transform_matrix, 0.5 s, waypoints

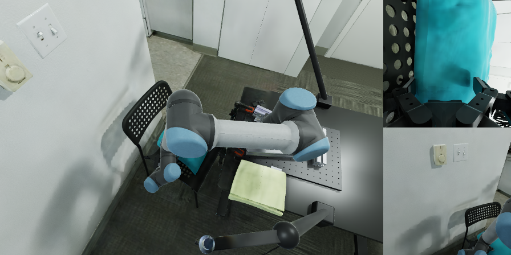R 426 151 -242, -12 -89 -45, -6 -44 90, 85. Camera 177 589 849, 20 -49 -85, -93 -38 0
matrix: 0.991 -0.055 -0.121 0.426 -0.133 -0.442 -0.887 0.151 -0.005 0.895 -0.446 -0.242; gripper: 0.085

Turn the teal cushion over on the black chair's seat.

matrix: 0.991 -0.054 -0.120 0.424 -0.131 -0.441 -0.888 0.150 -0.005 0.896 -0.444 -0.242; gripper: 0.045
